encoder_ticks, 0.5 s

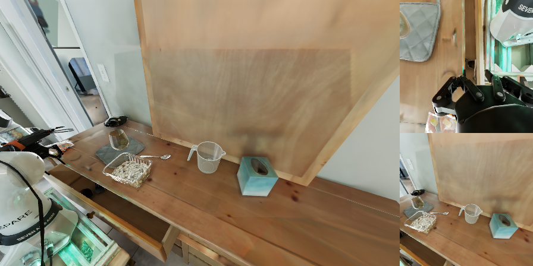R joints 45 -19 28 -166 -8 128 -16, 138 217 12, 13 -40 -91, -99 -6 -12, 59. Camera 77 -567 536, 75 34 -57, 45 -89 5
2556,1832,2362,165,1959,3505,1866,59

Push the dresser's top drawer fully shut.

2557,1826,2363,161,1959,3506,1868,58
